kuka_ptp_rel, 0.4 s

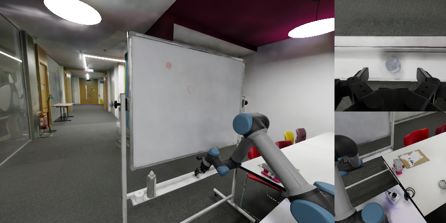R joints -185 -42 107 -182 -87 -5, 696 81 -21, 46 0 -89, 0 -100 0, 85. Camera -96 881 654, 86 -49 -13, -49 -87 3

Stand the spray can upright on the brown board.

GRIP(84.9)
